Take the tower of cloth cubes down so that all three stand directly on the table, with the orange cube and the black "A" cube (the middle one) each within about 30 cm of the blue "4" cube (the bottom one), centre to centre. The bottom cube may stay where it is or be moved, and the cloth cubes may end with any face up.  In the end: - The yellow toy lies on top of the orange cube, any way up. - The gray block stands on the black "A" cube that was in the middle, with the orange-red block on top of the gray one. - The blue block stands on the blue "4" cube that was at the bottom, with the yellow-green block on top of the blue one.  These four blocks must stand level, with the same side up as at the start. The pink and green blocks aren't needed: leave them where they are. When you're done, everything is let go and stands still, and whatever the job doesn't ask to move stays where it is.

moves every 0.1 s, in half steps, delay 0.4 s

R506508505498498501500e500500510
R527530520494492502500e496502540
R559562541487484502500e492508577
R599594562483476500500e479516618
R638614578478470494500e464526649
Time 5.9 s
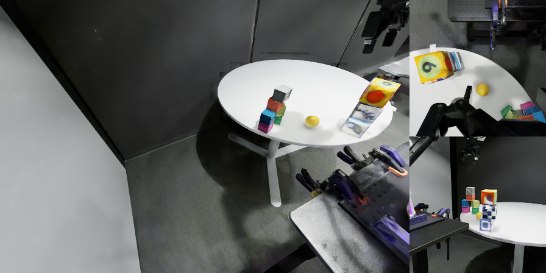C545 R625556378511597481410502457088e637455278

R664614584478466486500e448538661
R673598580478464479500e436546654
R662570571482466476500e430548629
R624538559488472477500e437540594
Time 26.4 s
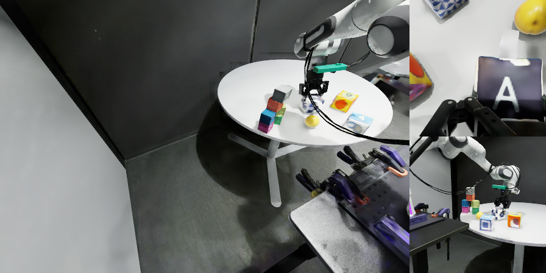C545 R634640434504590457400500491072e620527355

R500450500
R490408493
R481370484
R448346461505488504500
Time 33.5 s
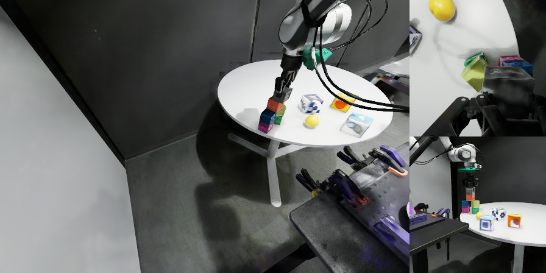C545 R575605406499600501426500433048e605470313

R644532574498550494490
R641560576496552495490
R633578582498554494490
R626590589498554494490
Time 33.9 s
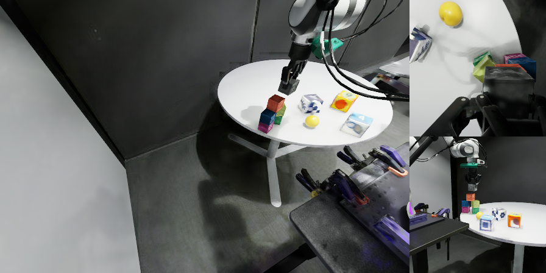C545 R584597410497600501421499439048e609468312

R622594595500554493490
R620598598501552492490
R609590594501544492490
R597584588501538492490
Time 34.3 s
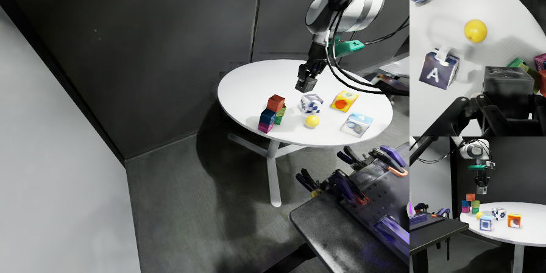C545 R606603417497600499408497460048e612471319

R574568575503526493490
R554556565503516493490
R527538552502508496490
R509524540502504496490
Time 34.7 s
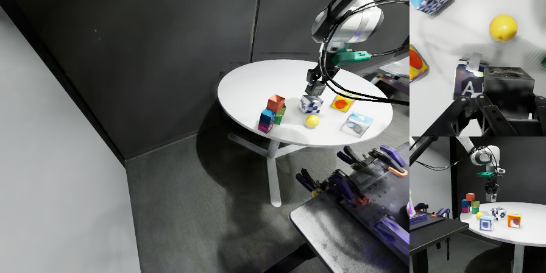C545 R625614426497600499401497483048e613480330

R499516533
R494512526
R496512522
R498512521
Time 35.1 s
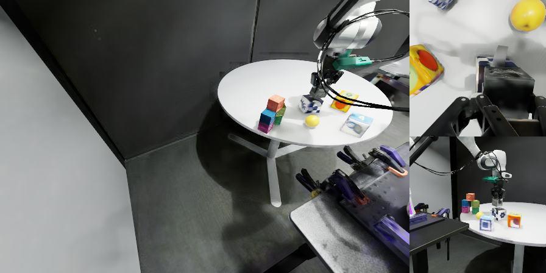C545 R634621432499600499400499491048e614487337

R500512517
R501510512
R501506504
hold
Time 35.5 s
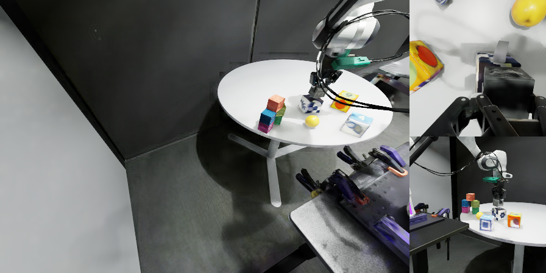C545 R634621433499600500400499491048e614488338

hold
R500494497
R500494497
R501496494
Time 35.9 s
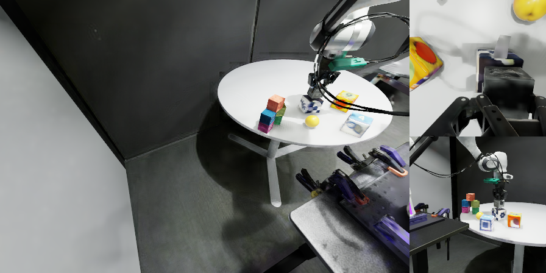C545 R633623435500600500400500492048e613491339

R501496494
R499496496
R499496496
R498496497
R498496497
R498496497
R498496497
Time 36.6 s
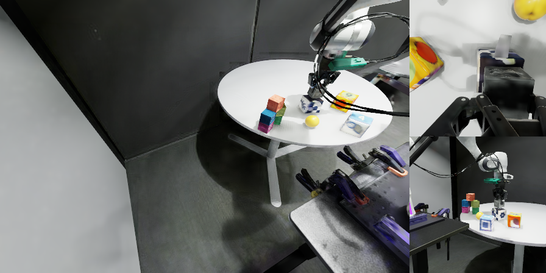C545 R634623436500600500400500492048e613491339

R498496497
R499498496
hold
R502500496
R502500496
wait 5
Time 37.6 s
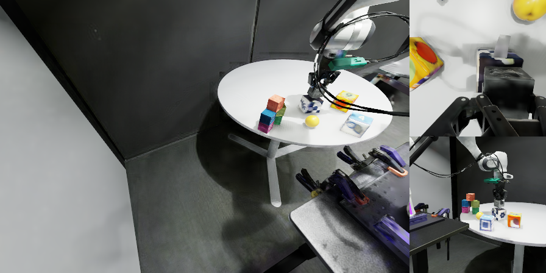C545 R634622435500600500400500492048e613490339

hold
R499510508
R501520514503500500490
R500528510
R499534506500500500490
R500532507
R503528510
R502522513
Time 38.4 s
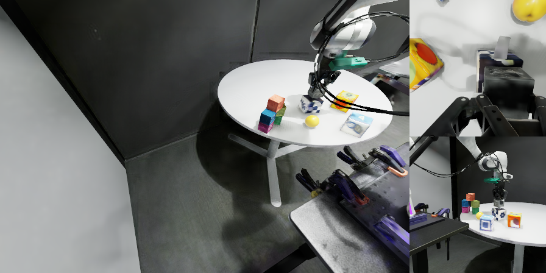C545 R634622435500600500400500492048e613490339

R502518516
R502516516
R502516516
R502512516503498500540
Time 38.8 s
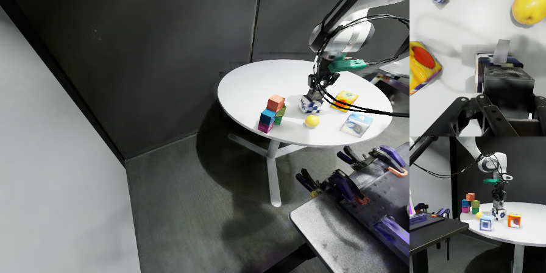C545 R633624434500600498400500492048e613491339

R502508513503498500540
R503502510502498499540
R501498504500500500532
R500474500500500500523
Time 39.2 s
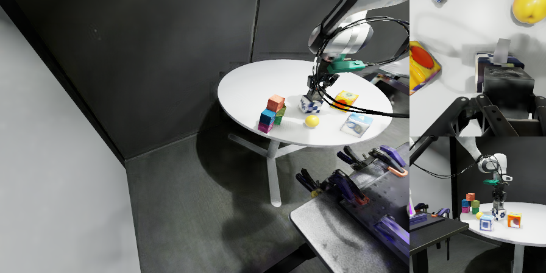C545 R633626434500600499400500493048e613492340

R500450497500500500514
R490410490500498500500
R482374478497496500500
R437370449494480499500
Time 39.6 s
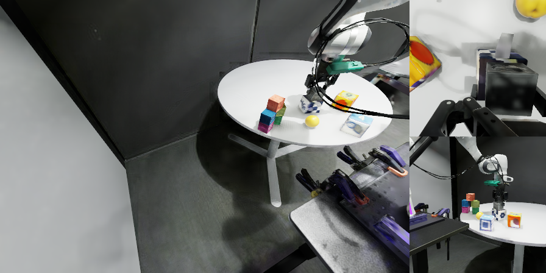C545 R634627436500600500400500492079e613493341

R395382423494466499500
R362412397493456497500
R348440380493450497500
R349460375492448496500
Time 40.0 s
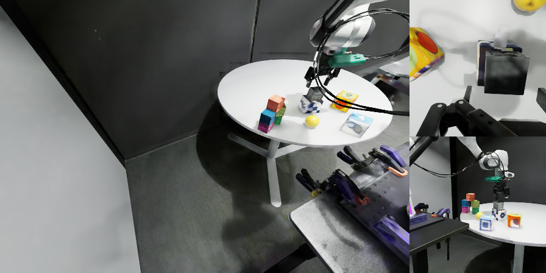C545 R632617440500600503400500490088e613489338

R352470377493448497500
R357480383496448498500
R362484390498446497500
R379492400500454497500
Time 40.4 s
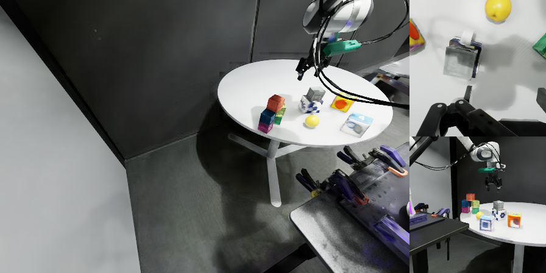C545 R611605432499600502405500470088e609479328

R394496411500462497500
R425502426500476497500
R450504440499486496500
R481502457499492496500
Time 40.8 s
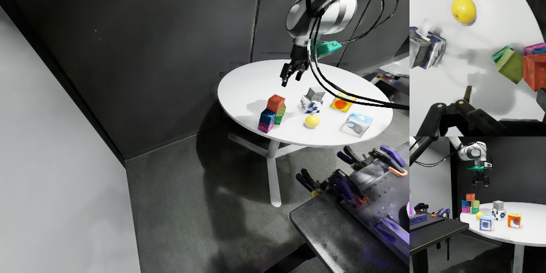C545 R586603419499600500416499446088e605475320

R499498468
R512496476
R515494480
R515494480
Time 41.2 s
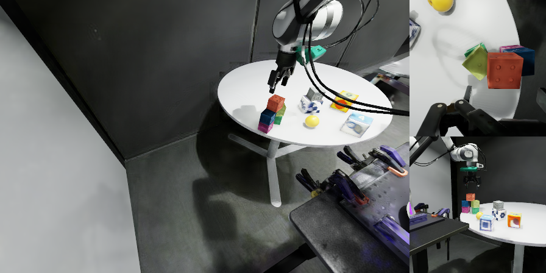C545 R571604411498600500424499435088e602474316

R515494480
R512494479
R508492484
R502492489
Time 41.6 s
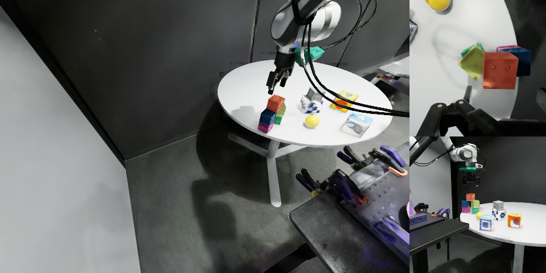C545 R570605410499600500425499434088e601473315

R501494494
hold
hold
R501504504
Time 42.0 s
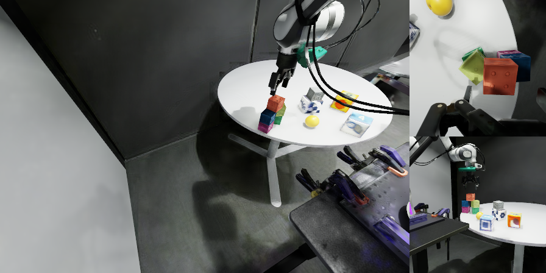C545 R572604408500600500425500434088e602472314

R501504504
R499504506
R498504504
R498504504
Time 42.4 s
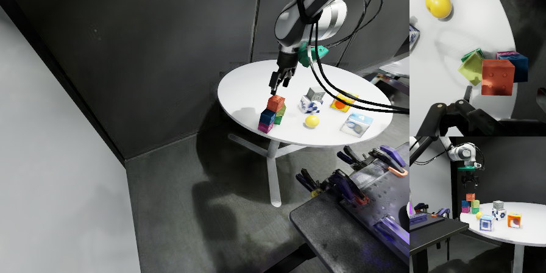C545 R572603407500600500424500434088e603471313

R498504504
R498504504
R498504504
R498504504
R498502504
R498502504
R498500504
R498500504
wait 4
